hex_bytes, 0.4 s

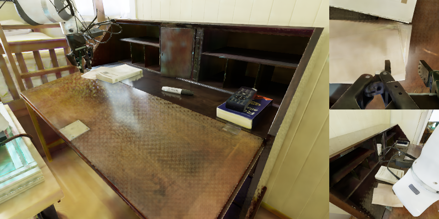R -390 249 879, 8 99 9, -42 12 -90, 42. Camera 287, 0 48 88, 100 -1 0

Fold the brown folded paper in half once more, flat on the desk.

83F8138CB8008008007FF
